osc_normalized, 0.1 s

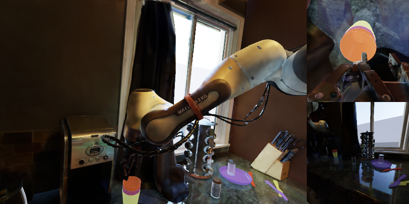R 572 362 178, 21 0 -98, -49 87 -10, 40. Camera 52 587 523, 86 -51 -9, -50 -86 8

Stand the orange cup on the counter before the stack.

[0.004, 0.005, -0.015, -0.004, -0.001, 0.003, 0.09]
